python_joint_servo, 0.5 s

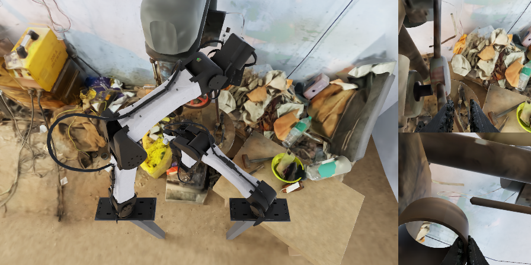R joints 50 173 82 87 58 -97, 433 47 395, 99 -14 -3, 6 17 98, 6. L joints -54 111 122 -54 -30 -24, 371 -114 827, 79 -22 -58, -27 -96 -1, 16. Camera -169 -23 1338, 51 0 -86, 1 -100 0
right.servo_j([0.869, 3.025, 1.431, 1.525, 1.005, -1.686])
right.gripper.move(0.006)
left.servo_j([-0.935, 1.931, 2.135, -0.935, -0.527, -0.416])
left.gripper.move(0.016)

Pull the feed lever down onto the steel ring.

right.servo_j([0.846, 3.025, 1.405, 1.532, 0.945, -1.200])
right.gripper.move(0.000)
left.servo_j([-0.935, 1.931, 2.135, -0.933, -0.527, -0.416])
